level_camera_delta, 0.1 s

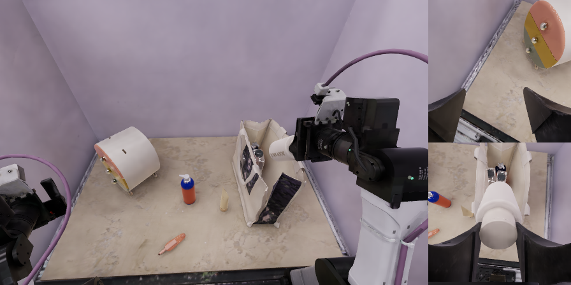R 236 375 360, -13 51 85, 99 -1 16, 46. L -455 510 253, -47 43 78, 86 0 51, 87. Camera 839, 1 71 70, 100 -2 0

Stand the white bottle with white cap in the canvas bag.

R498525508489500498455 L500500500500500500500
